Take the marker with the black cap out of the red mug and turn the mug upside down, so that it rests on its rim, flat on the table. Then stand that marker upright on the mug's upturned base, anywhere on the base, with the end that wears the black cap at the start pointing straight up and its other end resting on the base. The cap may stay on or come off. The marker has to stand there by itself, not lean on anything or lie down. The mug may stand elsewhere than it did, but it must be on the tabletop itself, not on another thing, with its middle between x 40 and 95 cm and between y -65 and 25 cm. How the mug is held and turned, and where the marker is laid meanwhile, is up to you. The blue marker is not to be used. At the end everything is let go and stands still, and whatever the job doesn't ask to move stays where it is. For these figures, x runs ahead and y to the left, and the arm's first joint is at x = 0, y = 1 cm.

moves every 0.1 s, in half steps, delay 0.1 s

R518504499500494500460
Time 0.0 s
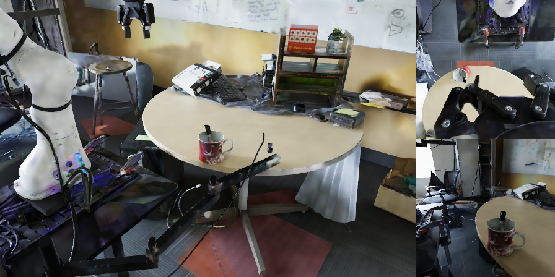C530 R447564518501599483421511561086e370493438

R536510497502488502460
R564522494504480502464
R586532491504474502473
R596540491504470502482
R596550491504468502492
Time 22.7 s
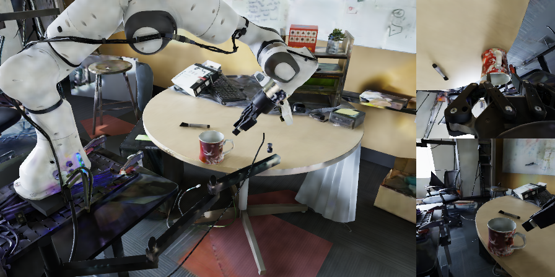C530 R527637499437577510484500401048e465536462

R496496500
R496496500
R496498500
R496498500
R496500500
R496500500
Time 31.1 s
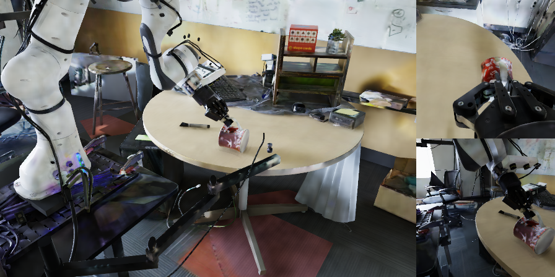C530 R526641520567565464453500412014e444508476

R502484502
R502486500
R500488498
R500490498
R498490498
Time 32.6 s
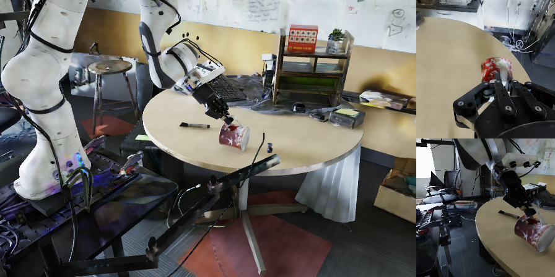C530 R526639520568564464453500412014e443507476

R500500498500502502514
R500502498500502502511
R500502498500502502511
R498506498
R496512498504500510500
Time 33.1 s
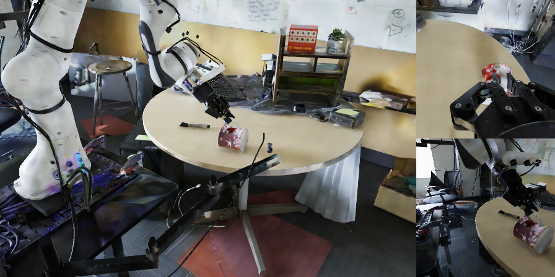C530 R526637520568563464453501412025e442507475

R494514498508500514500
R498514500513498528500
R500514502521498539500
R506510504527496547500
R510506506529496549500
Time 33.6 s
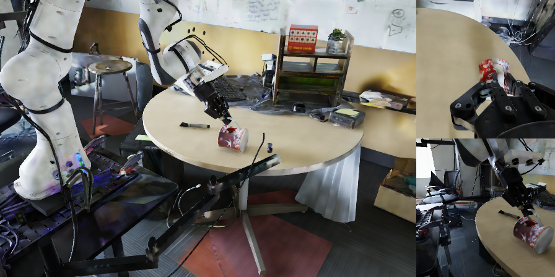C530 R525639519554578468451498413025e442506471

R512506508531496549500
R512508512531496547500
R512510514533494547500
R512512516533494547500
R513514518535494549500
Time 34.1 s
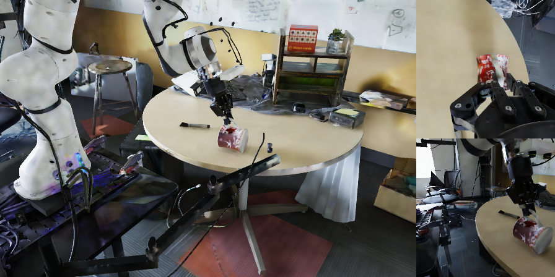C530 R524638518530593479451497413025e442506462

R515518520535496549500
R517520521537496549500e556560438
R517520519535496549500
R518520517533496551500
R518518517533498551500
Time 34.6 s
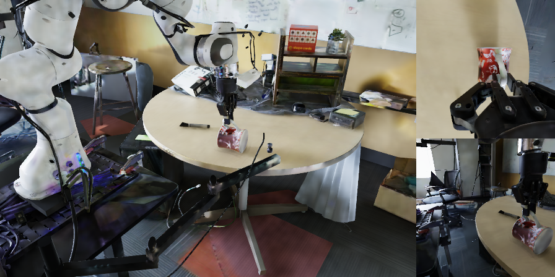C530 R523638518501600497452498412025e447511453

R520516517535498551500
R522516517537498551500
R522516515537500551500
R524518513537500551500
R524518513537500551500
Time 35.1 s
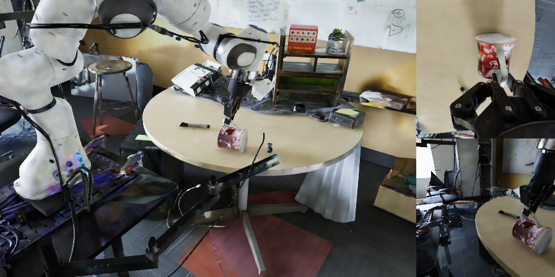C530 R523638519471595513453497412025e455523446

R524518511537500551500
R524520511535502551500
R524522511533502551500
R524524513529502541500
R524528511523500533500
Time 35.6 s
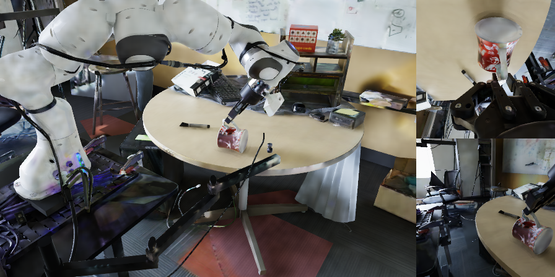C530 R523636519444578528453498412025e463539444

R522530507515500520500
R520530503510500512500
R518528501506500506500
R516526496
R514524494
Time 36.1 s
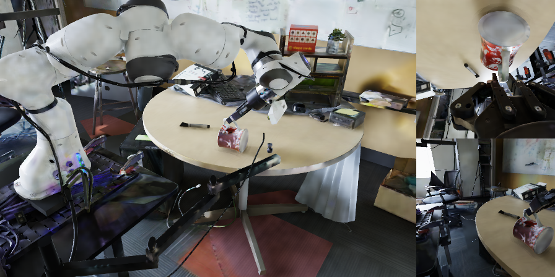C530 R524637521438572532453500412025e467548446

R512524492
R512526492
R510522494
R506512496
R502504498
